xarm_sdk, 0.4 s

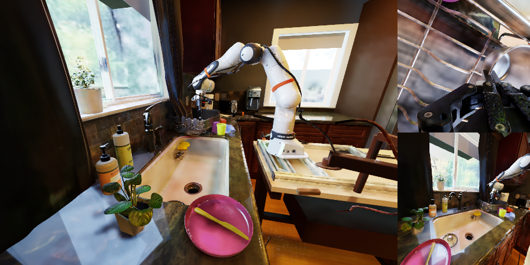R 560 -216 102, -6 30 -95, -11 95 30, 4. Camera 309 934 377, 21 -93 -31, -97 -22 0
arm.set_servo_cartesian([560.1, -216.3, 102.4, 162.4, -1.2, -173.1])
arm.set_gripper_position(38)

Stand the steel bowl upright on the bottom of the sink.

arm.set_servo_cartesian([558.6, -206.1, 198.1, 162.5, -1.3, -172.9])
arm.set_gripper_position(0)
